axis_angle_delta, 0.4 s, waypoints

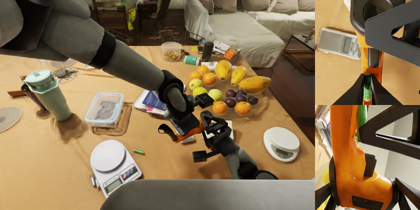R 408 -101 154, 88 48 1, -12 21 97, 72. L 387 -41 143, 19 -33 -92, -88 -48 0, 9. Base. Camera 63 59 591, 70 1 -71, 1 -100 0

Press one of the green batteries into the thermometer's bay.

right position: -0.1 0.0 0.2; rotation: 0.73 -0.44 0.52 0.5; gripper: 3.2
left position: -0.4 0.7 -0.1; rotation: 0.87 0.41 -0.27 1.9; gripper: 0.0
base: 0.0 0.0 0.0
